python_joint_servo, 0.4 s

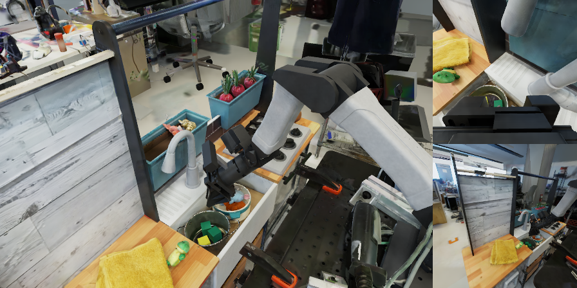R joints -11 153 80 19 -38 -41, 493 -16 122, 57 51 -64, 67 -74 0, 26. Camera 132 436 777, 47 -63 -61, -80 -60 0
arm.servo_j([-0.199, 2.672, 1.389, 0.333, -0.663, -0.717])
arm.gripper.move(0.026)

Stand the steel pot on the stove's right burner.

arm.servo_j([-0.159, 2.794, 1.459, 0.427, -0.548, -0.595])
arm.gripper.move(0.019)
